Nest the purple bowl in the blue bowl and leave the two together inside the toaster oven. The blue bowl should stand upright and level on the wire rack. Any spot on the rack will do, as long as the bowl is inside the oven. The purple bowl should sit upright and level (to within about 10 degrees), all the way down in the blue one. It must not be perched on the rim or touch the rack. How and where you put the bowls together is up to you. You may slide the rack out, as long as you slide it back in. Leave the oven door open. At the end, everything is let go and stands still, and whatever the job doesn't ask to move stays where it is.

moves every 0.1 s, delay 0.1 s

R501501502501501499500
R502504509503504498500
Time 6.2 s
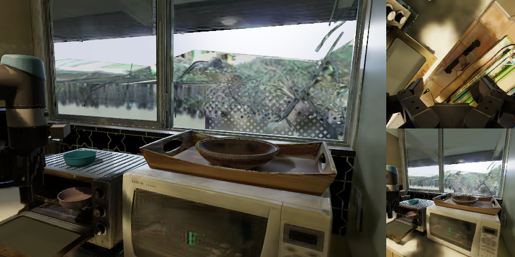C509 R409564388500600498530498405085

R503507518505508496500
R504512530509513493500
R503516541513518492500
R502519551518522491500
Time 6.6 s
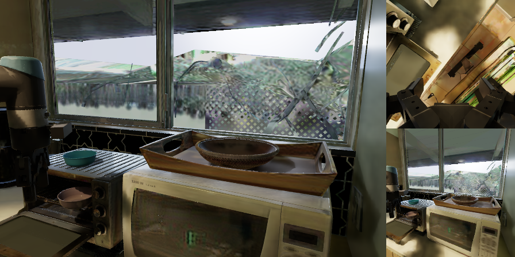C509 R410565392504600502524501403085

R498520559522525491500
R492519564526527492500
R486517566529528494500
R479514565531528497500
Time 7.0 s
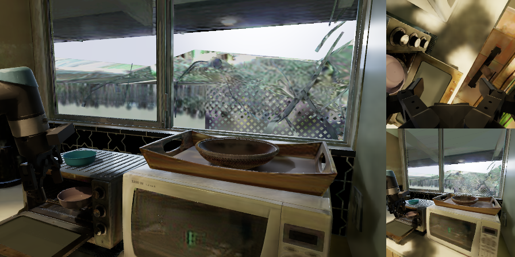C509 R411569406514597517505517402085

R473510562532526500500
R469507556532524503500
R467504548530521505500
R467502539527518506500
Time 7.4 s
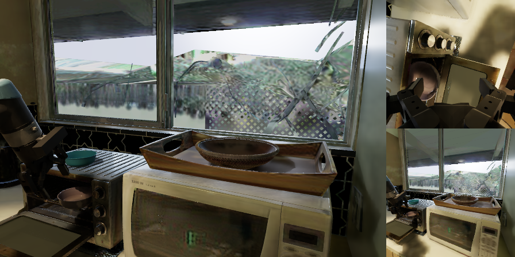C509 R406571421522590538484542411085

R470502530522514506500
R476502521516510506500
R483502513510506504500
R489503507506503503500
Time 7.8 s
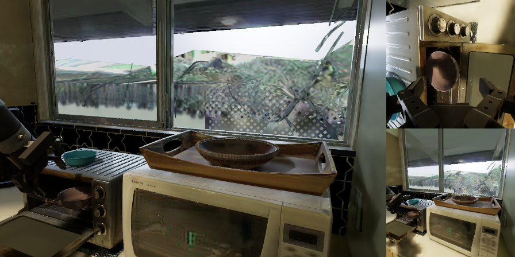C509 R399571430525581553471558424085

R494503503503501502500
R496503501
R497503500
R498503499
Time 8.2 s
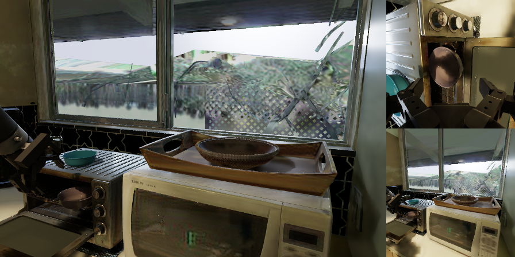C509 R397571431524580555469561427085

R499503499
R499502499
hold
hold
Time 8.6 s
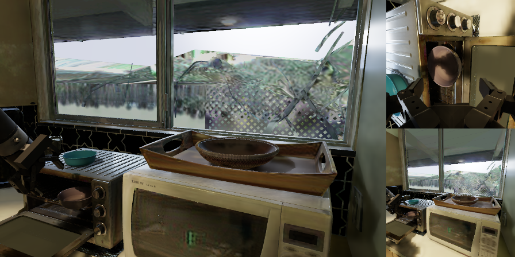C509 R397571431524580555469560427085

hold
hold
R501505503497500501469
R502510505495500502469
R502514507493500503469
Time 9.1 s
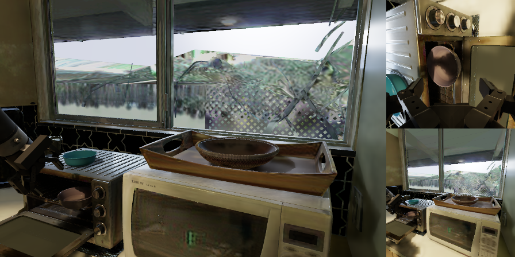C509 R397572431523580555468560426085

R502516508492500503490
R502516509491499503483
R502515509492499503500
R502513508493499503500
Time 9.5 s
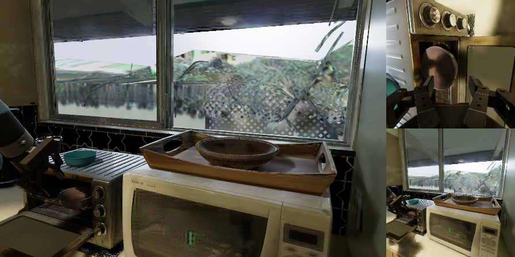C509 R397576432521584550467554423054

R502511507494499502470
R501510506494499502470
R501509506495499502470
R501509506495500502490
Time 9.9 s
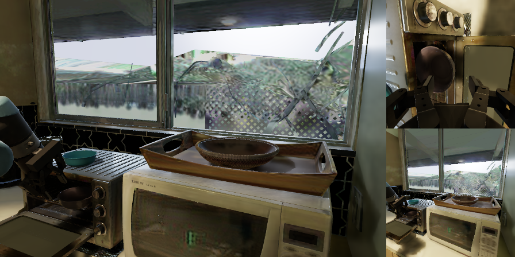C509 R398579434519587545466549419048

R501508506495500502483
R501507505496500501500
R501507505496499501500
R501506504497499501500
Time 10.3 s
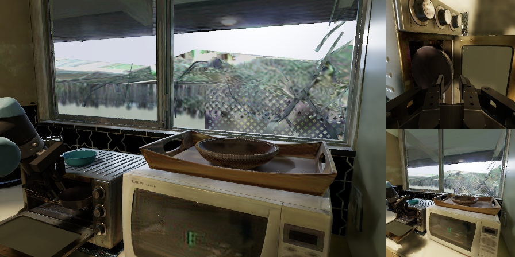C509 R398581435518589541466545418024

R501505504497499501500
R501505504497500501500
R501504504
R500504504498500501500
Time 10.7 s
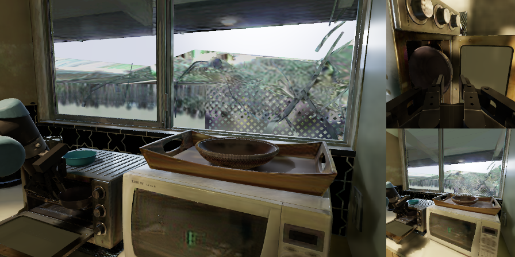C509 R398582436517590539466543416024

R500503504
R500503503498499501500
R500503503
R501503503498499501500
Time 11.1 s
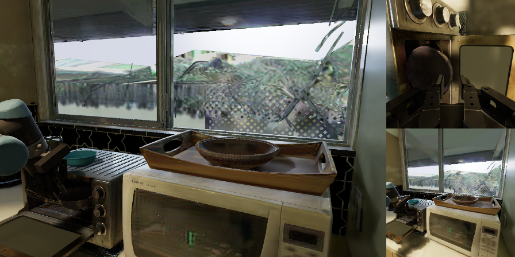C509 R398583436516591538465541416024

R501503503
R500503503498500501500
R500503503
R500503503498500501500
